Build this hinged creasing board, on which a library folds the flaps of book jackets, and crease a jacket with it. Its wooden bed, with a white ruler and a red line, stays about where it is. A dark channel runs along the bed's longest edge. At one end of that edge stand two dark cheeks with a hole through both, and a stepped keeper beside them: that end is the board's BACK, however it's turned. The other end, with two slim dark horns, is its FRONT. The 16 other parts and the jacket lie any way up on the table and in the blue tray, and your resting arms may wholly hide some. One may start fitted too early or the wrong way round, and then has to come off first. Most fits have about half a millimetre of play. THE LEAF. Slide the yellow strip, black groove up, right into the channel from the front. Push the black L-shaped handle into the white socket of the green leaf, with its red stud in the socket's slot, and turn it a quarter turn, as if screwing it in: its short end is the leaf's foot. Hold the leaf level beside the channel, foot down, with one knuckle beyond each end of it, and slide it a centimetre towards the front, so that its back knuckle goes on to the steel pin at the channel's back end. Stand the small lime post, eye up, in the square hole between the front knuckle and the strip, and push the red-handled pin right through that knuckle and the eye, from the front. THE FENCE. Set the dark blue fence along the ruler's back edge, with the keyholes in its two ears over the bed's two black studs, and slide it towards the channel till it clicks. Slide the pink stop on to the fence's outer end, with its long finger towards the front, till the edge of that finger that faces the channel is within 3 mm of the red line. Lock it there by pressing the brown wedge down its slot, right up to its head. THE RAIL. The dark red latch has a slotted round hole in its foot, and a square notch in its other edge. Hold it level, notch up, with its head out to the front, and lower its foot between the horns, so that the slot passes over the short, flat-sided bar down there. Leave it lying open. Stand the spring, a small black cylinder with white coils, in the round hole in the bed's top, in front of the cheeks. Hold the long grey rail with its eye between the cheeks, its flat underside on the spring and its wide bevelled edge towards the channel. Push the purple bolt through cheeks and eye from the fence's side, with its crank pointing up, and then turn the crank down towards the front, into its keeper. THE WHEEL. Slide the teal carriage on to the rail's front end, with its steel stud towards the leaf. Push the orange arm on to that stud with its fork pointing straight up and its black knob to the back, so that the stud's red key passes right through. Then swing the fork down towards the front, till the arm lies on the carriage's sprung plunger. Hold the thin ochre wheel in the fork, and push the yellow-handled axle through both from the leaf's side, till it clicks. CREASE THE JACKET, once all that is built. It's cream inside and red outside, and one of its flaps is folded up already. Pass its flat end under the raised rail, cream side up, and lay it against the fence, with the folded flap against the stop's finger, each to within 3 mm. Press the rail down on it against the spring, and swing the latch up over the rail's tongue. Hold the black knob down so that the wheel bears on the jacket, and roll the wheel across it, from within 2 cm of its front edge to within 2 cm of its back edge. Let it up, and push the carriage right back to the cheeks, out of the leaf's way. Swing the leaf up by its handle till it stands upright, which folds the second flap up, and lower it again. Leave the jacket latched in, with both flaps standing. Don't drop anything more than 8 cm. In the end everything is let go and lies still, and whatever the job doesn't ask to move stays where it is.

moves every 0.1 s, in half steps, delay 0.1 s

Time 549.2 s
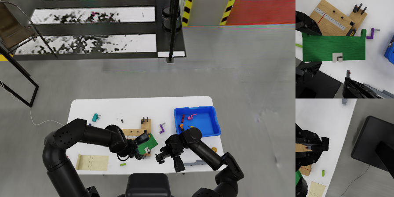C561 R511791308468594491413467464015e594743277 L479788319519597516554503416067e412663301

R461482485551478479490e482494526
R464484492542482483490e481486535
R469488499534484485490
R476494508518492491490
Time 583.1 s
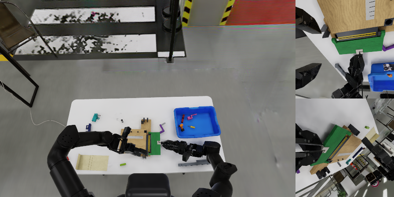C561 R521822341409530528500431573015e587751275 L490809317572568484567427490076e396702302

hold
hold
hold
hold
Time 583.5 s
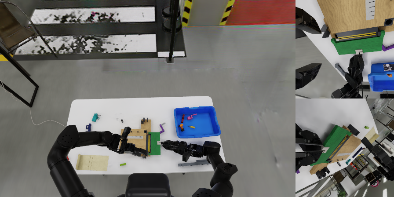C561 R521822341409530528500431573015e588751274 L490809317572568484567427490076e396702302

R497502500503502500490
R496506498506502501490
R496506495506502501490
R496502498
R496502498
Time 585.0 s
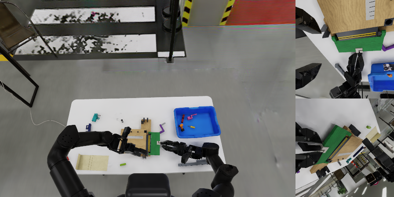C561 R520823341409529531502428570022e589751273 L490809317572568484567427490076e396702302

hold
hold
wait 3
R508496497
R518492494
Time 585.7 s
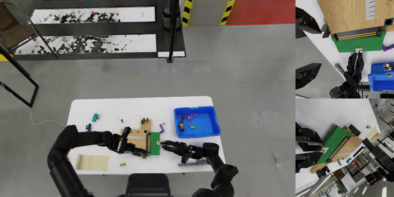C561 R520823341409528531502428570023e589751272 L490809317572568484567427490076e396702302

R533492490
R539492485
R545490486
R545488486
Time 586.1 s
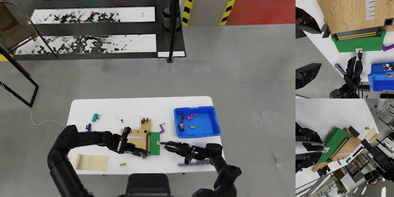C561 R526821338409528531501428570023e592750271 L490809317572568484567427490076e396702302

R540490490
R533492490
R519496495
R510498500
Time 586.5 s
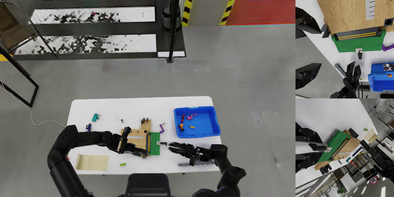C561 R532819336409528531501428570023e595748270 L490809317572568484567427490076e396702302

R504498502
R504500502
R506500501
hold
hold
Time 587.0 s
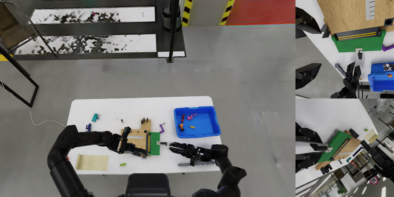C561 R533819336409529531501429570023e596748269 L490809317572568484567427490076e396702302

hold
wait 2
R480488493503504500514 L482498499
R462476486504506502514 L462494499
R418460462501508504511 L420488500
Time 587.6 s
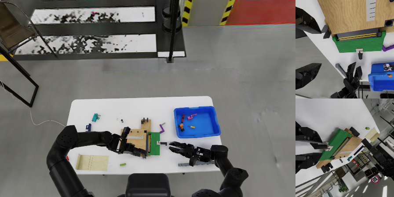C561 R531818336410528534503427569029e599746266 L487808317572568484567426490076e395701301

R387456453498514504505 L392484499
R360458435484510505500 L374484503
R358468432472506503500 L374482503
R361480440460500497500 L374480505
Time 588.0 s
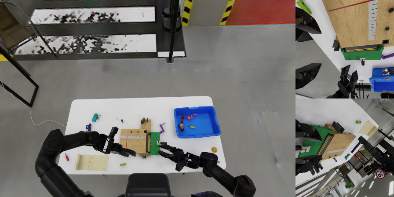C561 R510811329414530541510432573037e607743254 L466805316572567483566426489076e385698293

R360486438450494493500e476530498 L376482506
R368488445448488487500e457542520 L406486506
R377488453448484481500 L438490504
R391498465452478476500 L472494503
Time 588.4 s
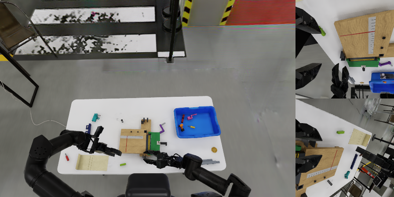C561 R485812317417551522501463593037e601748256 L445802316572567484567426490076e378695285

R393504468455474474500 L490498503
R412518476463478475500
R423524481472482476500
R452526489485490486500
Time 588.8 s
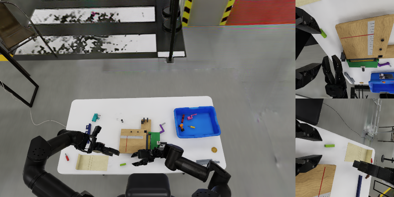C561 R466815310427568491483495598037e584755271 L443802317572568484567426490076e377694284

R469514496496494495500
R493512498
R496502498
hold
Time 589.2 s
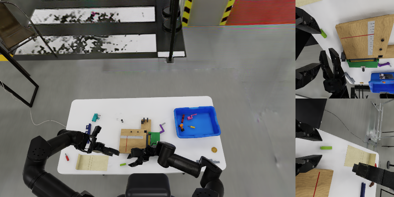C561 R461818309430570485479500598037e576757276 L443802316572568484567426490076e377694284

hold
R482518496
R470532493
R466534488
R474528489
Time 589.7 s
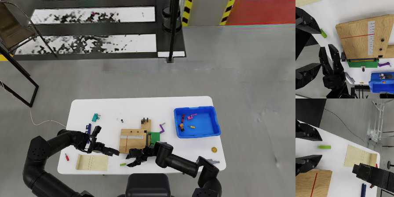C561 R457822309431571485479499598037e573758277 L443802316572568484567426490076e377694284

R485516494
R488514494
R486514495
R484514492
